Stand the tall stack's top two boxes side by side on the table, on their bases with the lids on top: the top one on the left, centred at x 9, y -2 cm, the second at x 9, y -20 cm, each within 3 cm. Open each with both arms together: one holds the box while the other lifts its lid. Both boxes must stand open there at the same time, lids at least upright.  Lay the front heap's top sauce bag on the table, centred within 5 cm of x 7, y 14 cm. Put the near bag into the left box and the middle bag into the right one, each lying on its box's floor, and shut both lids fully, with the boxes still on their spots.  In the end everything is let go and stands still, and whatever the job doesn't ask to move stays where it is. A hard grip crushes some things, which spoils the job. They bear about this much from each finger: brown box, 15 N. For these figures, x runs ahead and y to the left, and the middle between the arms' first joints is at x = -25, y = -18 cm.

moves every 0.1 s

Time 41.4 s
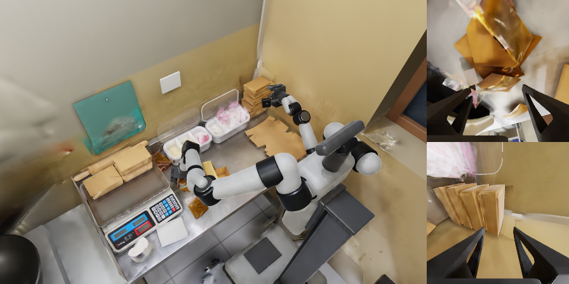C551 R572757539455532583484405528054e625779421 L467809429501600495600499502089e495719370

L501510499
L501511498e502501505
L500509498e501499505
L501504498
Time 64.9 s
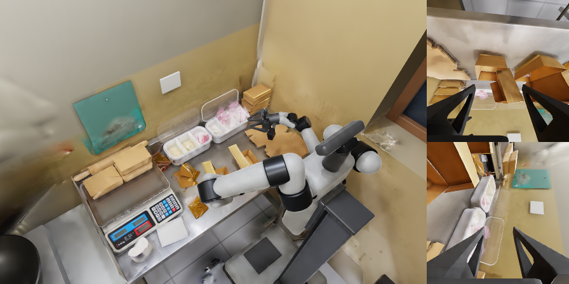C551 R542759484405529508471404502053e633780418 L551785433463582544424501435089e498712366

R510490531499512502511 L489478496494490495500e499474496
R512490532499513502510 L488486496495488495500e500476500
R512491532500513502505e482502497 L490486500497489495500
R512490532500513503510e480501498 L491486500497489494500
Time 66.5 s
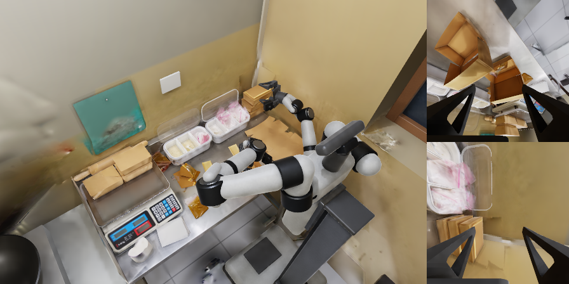C551 R558749527423523560486403519089e616778422 L527771429480598503485500401089e498690353

Re493500498 L465499497502480494500
L465505494501480493500
L469507492500482493500e503494487
L473505494501485494500e503492491
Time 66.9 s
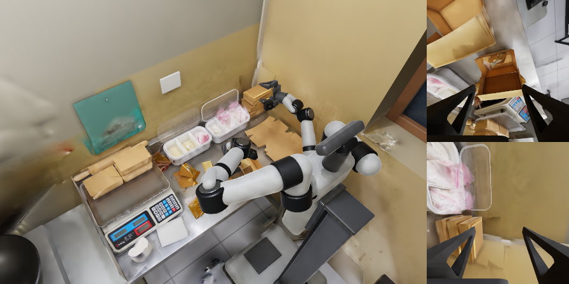C551 R558749527423522560487403519089e615778422 L515773428489599499511500401089e498689348

L479502496501488496500
L487500500501493498500
L489500500501495498500
L490502498501494497500
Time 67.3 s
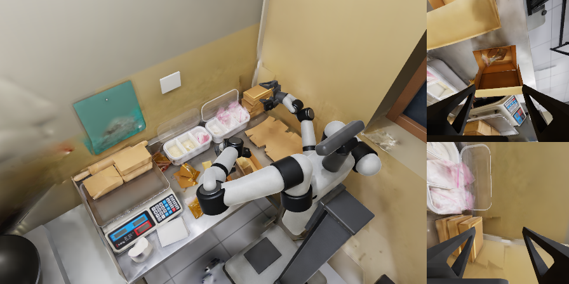C551 R558749527423522560487403519089e614778422 L509773427492600498521500402089e499688347

L488502498501494497500
L491502498501495497500e502494499
L493502499501496498500e503494500
L493499501501496499500
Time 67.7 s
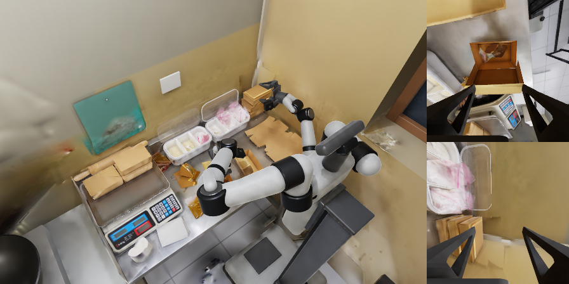C551 R558749527423522560487403519089e614778422 L505774425495600497528498404089e499687346

Re494499499 L495498503502497499500
Re493499499 L493499502502496499500
L496499501501497499500
L498500501
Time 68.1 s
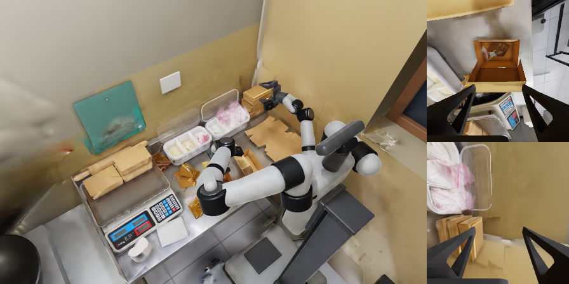C551 R558749527423522560487403519089e613778422 L503774426496600498531499405089e499687346

hold
hold
hold
hold
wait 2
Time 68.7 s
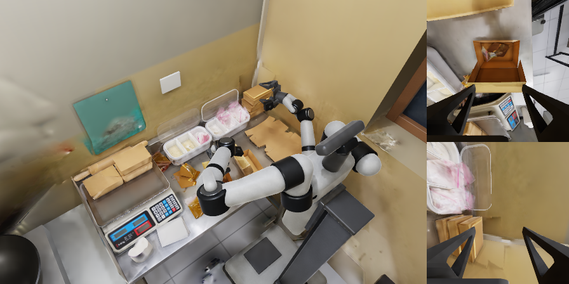C551 R558749527423522560487403519089e613778421 L503774426497600498531499405089e499687345

hold
L486500495501500498500
L472501490502500495500
L464502486502499495500
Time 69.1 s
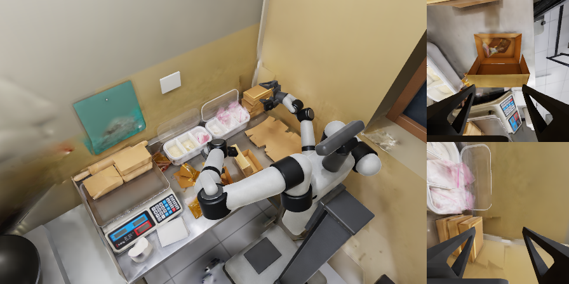C551 R558749527423522560487403519089e613778421 L496774424501600500532500405089e500687342

L468510485502499494500
L473516488502500493500
L488527492501500493500
L504533498501500494500
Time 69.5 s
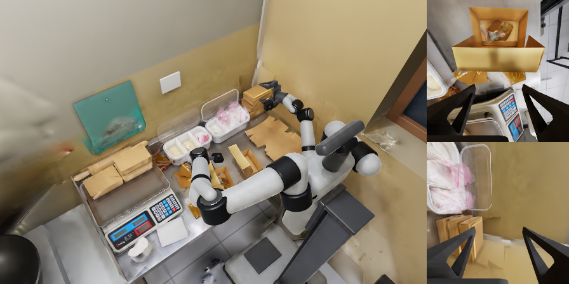C551 R558749527423522560487403519089e613778421 L485781420508600503534500406089e499688340

L524522506502501494500
L536508513502502493500
L539501515502502494500
L539501516502502495500
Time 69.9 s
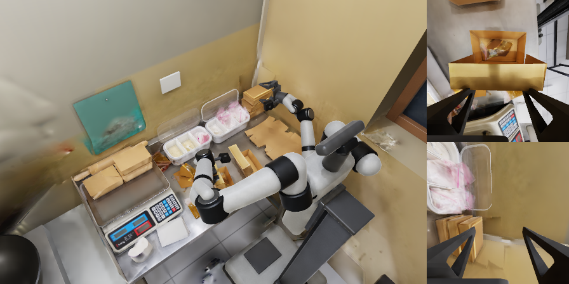C551 R558749527423522560487403519089e613778421 L497785424516599505534500406089e498692342

L527502509501502497500
L525506509501502497500
L528511510502501496500
L528510508501502496500
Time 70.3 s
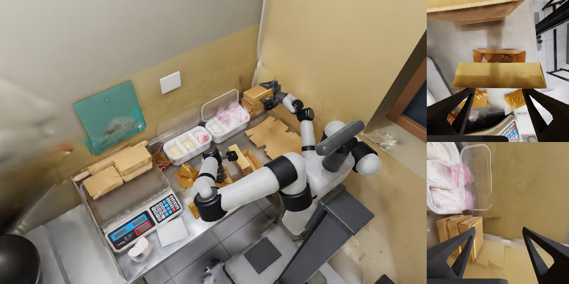C551 R558749527423522560487403519089e613778421 L506787428519598507534500406089e497694345

L523512505500502497500
L516514505501501498500
L518516504501502497500
L514512502
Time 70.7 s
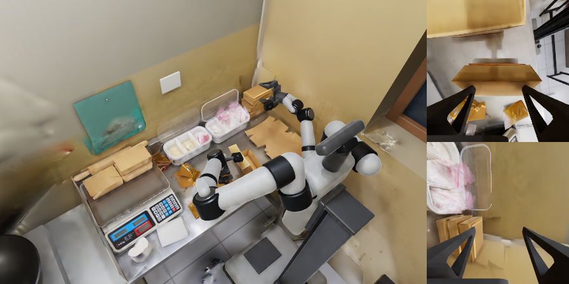C551 R558749527423522560487403519089e613778421 L512792429523597508533500406089e496698347

L508509503
L505510502
L506511501
L506510501500501499500
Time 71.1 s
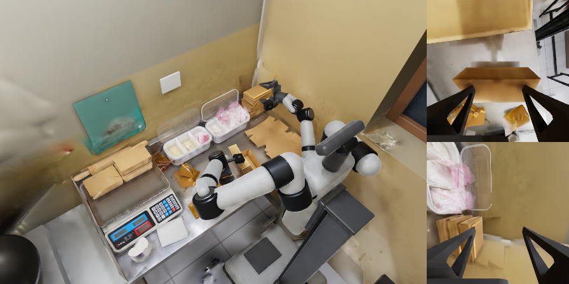C551 R558749527423522560487403519089e613778421 L514795430524597508533500406089e495700349

L505508502
L505508502
L506507502
L505505501
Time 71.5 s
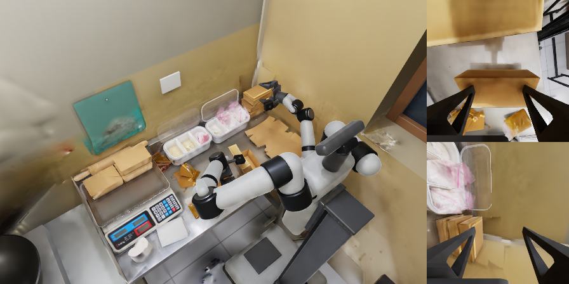C551 R558749527423522560487403519089e613778421 L515797430525597509533500406089e495702350

L503503500
L502502501
L502502501
L502501501
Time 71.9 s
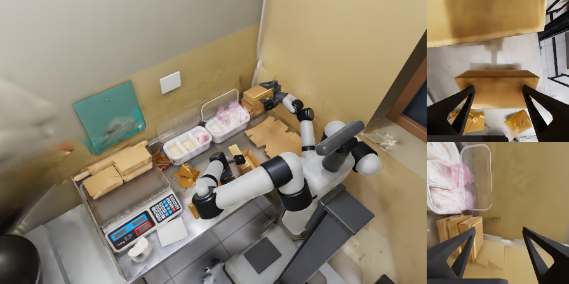C551 R558749527423522560487403519089e613778421 L515798431524597509533500406089e495702350

L502501500
hold
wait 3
L500503500
L500506500
